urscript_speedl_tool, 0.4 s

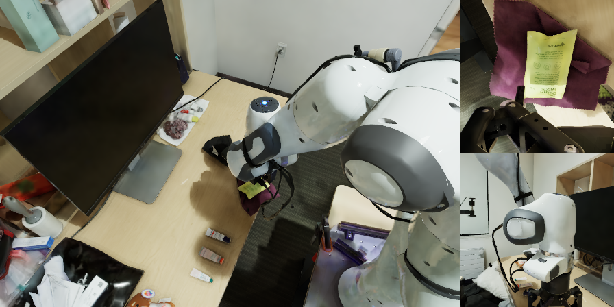R 86 846 506, 0 100 1, -68 -1 73, 79. Camera 921, 0 82 57, 100 0 0

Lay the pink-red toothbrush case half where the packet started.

speedl(in_tool([-0.141, 0.070, -0.037, 0.07, -0.01, -0.16]), a=5)
rq_move(28)
